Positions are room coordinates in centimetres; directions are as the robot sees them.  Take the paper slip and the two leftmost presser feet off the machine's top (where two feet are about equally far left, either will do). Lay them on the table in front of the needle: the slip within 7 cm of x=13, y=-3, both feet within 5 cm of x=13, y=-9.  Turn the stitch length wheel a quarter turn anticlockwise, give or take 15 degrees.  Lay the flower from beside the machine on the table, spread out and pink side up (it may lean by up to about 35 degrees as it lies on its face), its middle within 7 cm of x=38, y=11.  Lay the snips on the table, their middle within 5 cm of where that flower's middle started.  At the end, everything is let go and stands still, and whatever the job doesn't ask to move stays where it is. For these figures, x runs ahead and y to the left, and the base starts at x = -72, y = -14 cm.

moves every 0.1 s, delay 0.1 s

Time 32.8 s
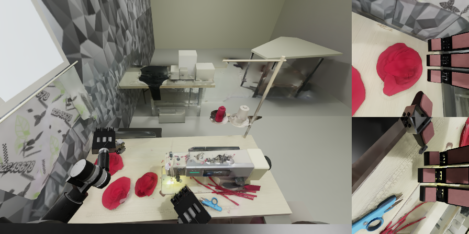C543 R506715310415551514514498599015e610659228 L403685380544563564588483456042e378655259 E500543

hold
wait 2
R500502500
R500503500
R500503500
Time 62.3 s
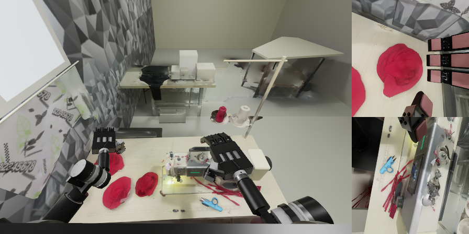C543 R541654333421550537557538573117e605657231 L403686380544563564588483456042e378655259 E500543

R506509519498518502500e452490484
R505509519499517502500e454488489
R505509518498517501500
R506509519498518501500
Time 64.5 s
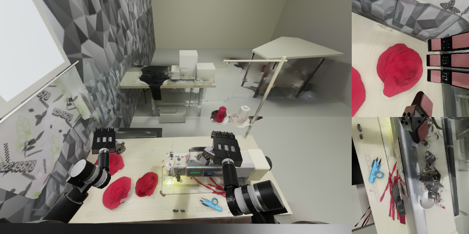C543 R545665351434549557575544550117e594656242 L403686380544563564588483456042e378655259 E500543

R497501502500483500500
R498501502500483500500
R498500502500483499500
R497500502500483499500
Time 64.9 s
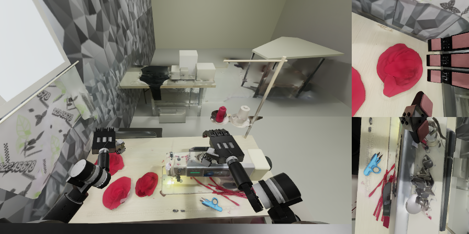C543 R543665351421548537559544568117e612657248 L403686380544563564588483456042e378655259 E500543

R496500501500482500500
R497501501500483500500
R498501502500483499500
R497501501500483499500
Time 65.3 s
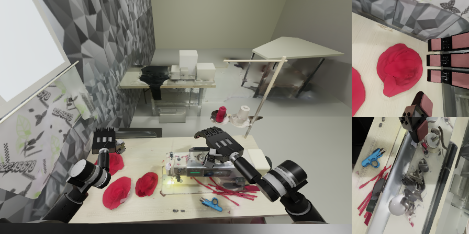C543 R540665351414548515538544581117e630653260 L403686380544563564588483456042e378655259 E500543

R497501500500484499500
R497501500500485499500
R498501500500485500500
R499501500500488500500
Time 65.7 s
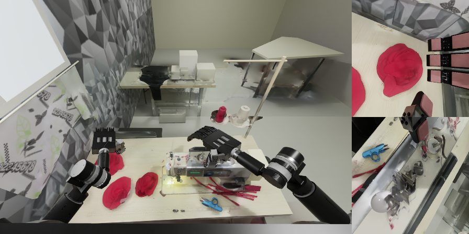C543 R538665350413548493517544588117e645645272 L403686380544563564588483456042e378655259 E500543

R499501501500490499500
R498501500500491499500
R500501500500493500500
R500501500500494500500
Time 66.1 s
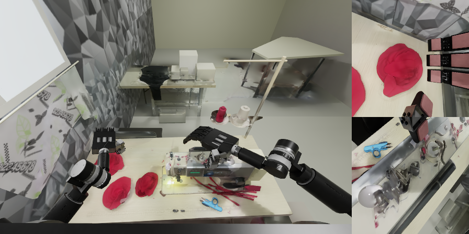C543 R537665350415548480503544590117e654635282 L403686380544563564588483456042e378655259 E500543

R499501500500494499500
R499501499500493499500
R499501499500493500500e506488510
R499501500500492500500e506485513
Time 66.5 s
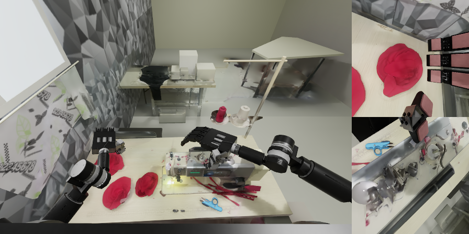C543 R536665349418549471494543590117e658628289 L403686380544563564588483456042e378655259 E500543

R498502498499491500500
R500501500500495499500
hold
R500497500
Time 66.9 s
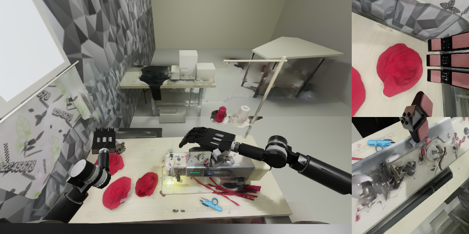C543 R536665349421549464486544589117e660623293 L403686380544563564588483456042e378655259 E500543

R500493500
R500492500500504500500
R500493500500507500500e481539469
R499494500500510501500e475541465
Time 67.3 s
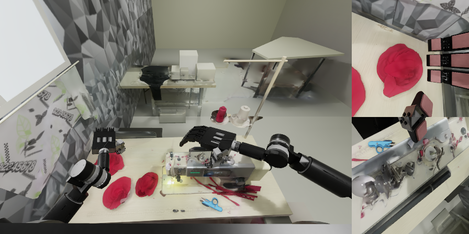C543 R536663349420550467490543589117e658628289 L403686380544563564588483456042e378655259 E500543

R498495499499512502500
R499497500501507500500
R499499499
hold
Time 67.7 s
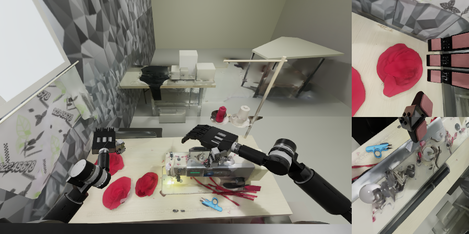C543 R536661349416549477501543590117e649640279 L403686380544563564588483456042e378655259 E500543

hold
hold
R503500500500508500500
R506500499501516500500
R505499498502518501500
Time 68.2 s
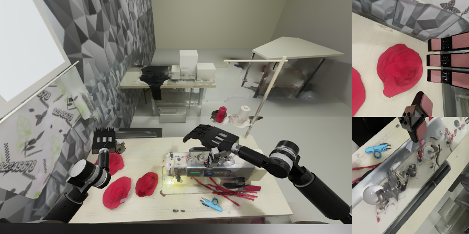C543 R537661349415550485509543590117e645644274 L403686380544563564588483456042e378655259 E500543

R505500498501518501500
R505500497501518501500
R504500497501518501500
R504500497501518501500
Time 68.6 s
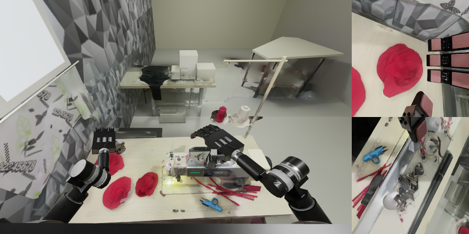C543 R540661349414549510533541585117e627654255 L403686380544563564588483456042e378655259 E500543

R504500497501518500500
R504501497501519500495
R504501497501519501495
R504501496500518501500
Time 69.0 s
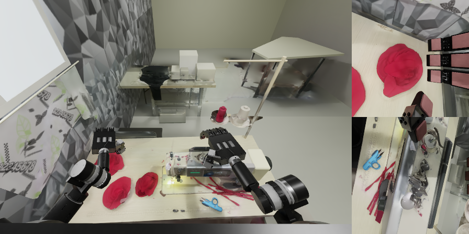C543 R542661349420549536556539573112e604657238 L403686380544563564588483456042e378655259 E500543

R504501497500518501500e450488468
R504500498501518500500
R504500498501517499500
R503501497501517500500
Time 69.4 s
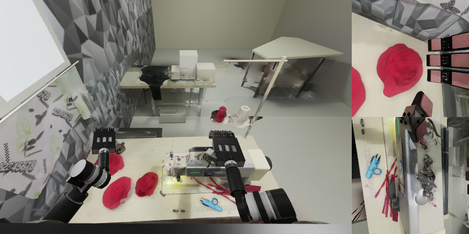C543 R545661348433547557574538555112e583652225 L403686380544563564588483456042e378655259 E500543

R504501497501518500500e478492504
R502500498500510500500e495500511
R499497502
hold
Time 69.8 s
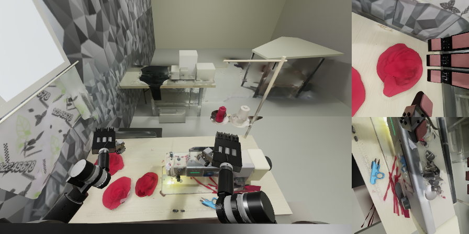C543 R546661347445547569583538541112e574649224 L403686380544563564588483456042e378655259 E500543

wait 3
R502504501
R503508501
R502507501e516509511
R500505500e518510514
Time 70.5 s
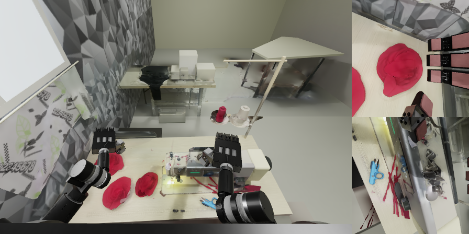C543 R547663348445547569583539540112e576649225 L403686380544563564588483456042e378655259 E500543

R500503501
R500504500
R498503501500492500500
R497501503500485499500e538513511
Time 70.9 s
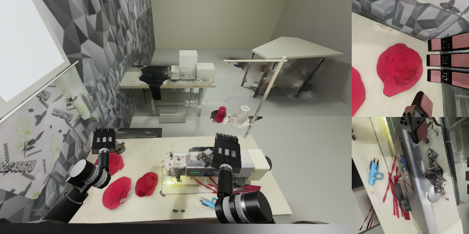C543 R546664348443546568582538543112e582652229 L403686380544563564588483456042e378655259 E500543

R498501504500484500500e545514516
R498500504501483500500
R498500503500484500500
R497501503500484499500
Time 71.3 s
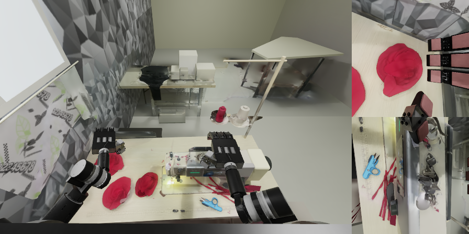C543 R544665349428546551568538562112e599657234 L403686380544563564588483456042e378655259 E500543

R497500504500483500500
R497500503500483500500
R497500503501484499500
R497501502501484499500
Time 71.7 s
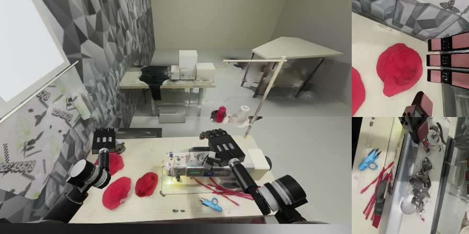C543 R542665350417546531550538578112e618657246 L403686380544563564588483456042e378655259 E500543

R497501502500483500500
R497501502500483499500
R498501502500484499500
R498501502500485499500
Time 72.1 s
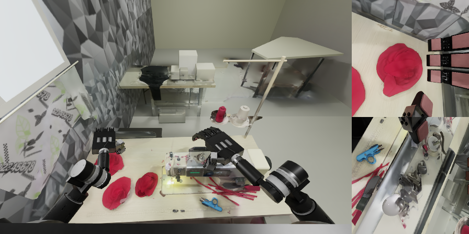C543 R539665350412546509529538588112e638651260 L403686380544563564588483456042e378655259 E500543

R498501502500486499500
R498501501500487499500
R499501501500489499500
R499501501500491500500
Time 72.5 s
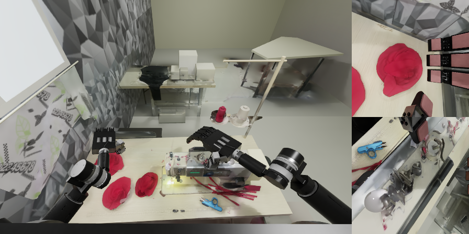C543 R537665350412546490510538592112e651641274 L403686380544563564588483456042e378655259 E500543

R499501501501492500500
R500501500500493499500
R500501500500494499500
R499501501500494500500
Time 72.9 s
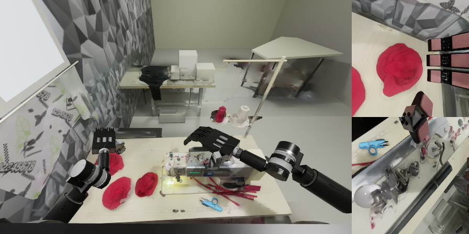C543 R536665350414546480499538592112e658633282 L403686380544563564588483456042e378655259 E500543

R500501501500497500500
Re499502498
R501498500
R500494499
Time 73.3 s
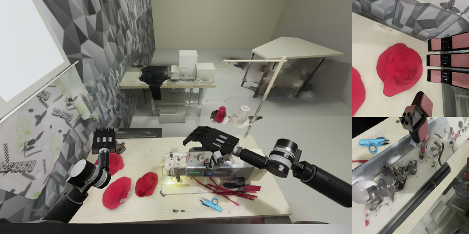C543 R536664350415547477495538592112e659630285 L403686380544563564588483456042e378655259 E500543

R500492499500502500500
R499493499500505500500
R499494497500509500500e476532471
R499494497500511500500e470536465
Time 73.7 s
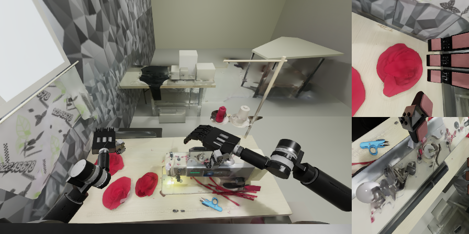C543 R537662350414547482501538593112e657634281 L403686380544563564588483456042e378655259 E500543

R498497497499507501500
R498499498
hold
hold
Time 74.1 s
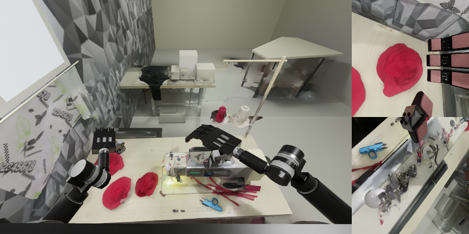C543 R536660349412547489508538592112e649642273 L403686380544563564588483456042e378655259 E500543

hold
R498503499
R496504499500501500500
R495504499
R495503498
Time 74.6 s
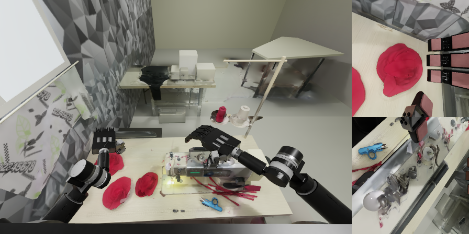C543 R535662349412547489509538592112e648644273 L403686380544563564588483456042e378655259 E500543

R496503499500501500500
R497504499
R497504499500501500500
R497503499
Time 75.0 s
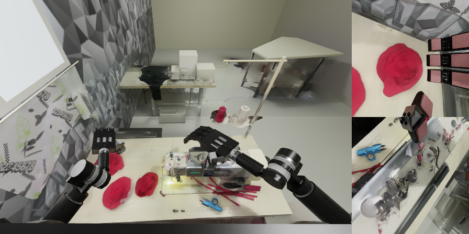C543 R534663349412547490510538592112e646645271 L403686380544563564588483456042e378655259 E500543

R498502499
R499502500
R500503500
hold
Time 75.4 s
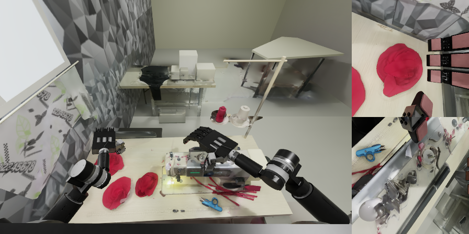C543 R533664348412547491511538592112e645646270 L403686380544563564588483456042e378655259 E500543

R500502500
R500502500
R500502500
R501501500
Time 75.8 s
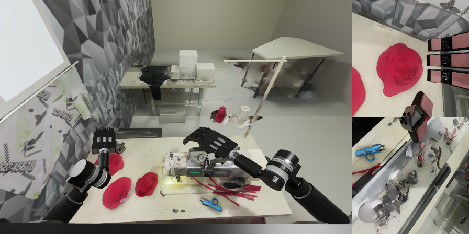C543 R533664348412547491511538592112e645646270 L403686380544563564588483456042e378655259 E500543

R502501499
R502501499
R502501500
R503501500
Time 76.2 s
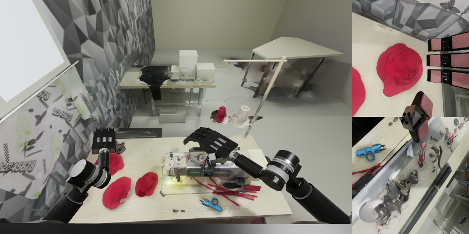C543 R533665348412547491511538592112e645646270 L403686380544563564588483456042e378655259 E500543

R502501500
R502500499
R502500499
hold
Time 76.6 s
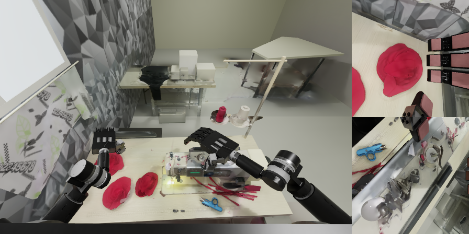C543 R534665348412547491511538592112e646646270 L403686380544563564588483456042e378655259 E500543

R502501500
R503501499
R502501499
hold
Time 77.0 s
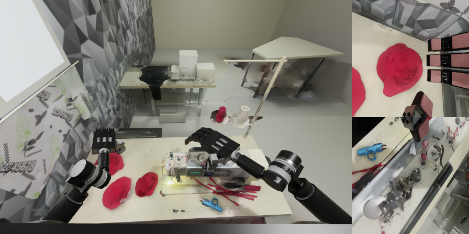C543 R535665348412547491511538592112e647646269 L403686380544563564588483456042e378655259 E500543

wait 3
R501500500
R502500500
hold
R501500500
R502500500
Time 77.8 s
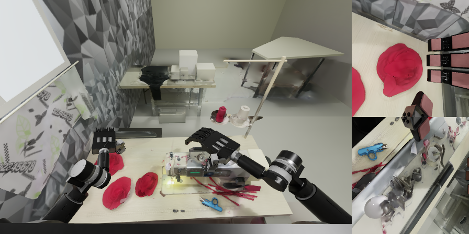C543 R535665348412547491511538592112e647645269 L403686380544563564588483456042e378655259 E500543

hold
R502500500
R502500500
hold
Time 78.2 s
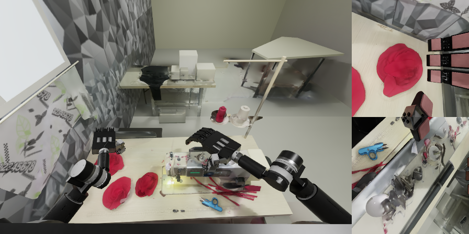C543 R536665348412547491511538592112e648645269 L403686380544563564588483456042e378655259 E500543

R502500500
R502500500
hold
R502500500
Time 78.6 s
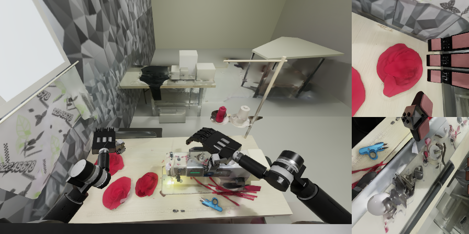C543 R537665348412547491511538592112e649645269 L403686380544563564588483456042e378655259 E500543

R502500500
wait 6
R500500499
R500500498
R500500498
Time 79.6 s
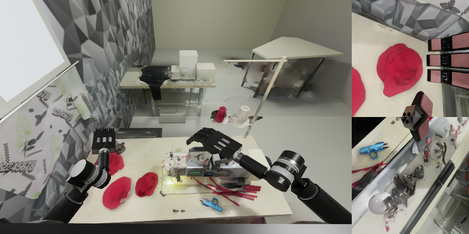C543 R537665347412547491511538592112e649645269 L403686380544563564588483456042e378655259 E500543

R501500498
hold
R501500499
R501500498
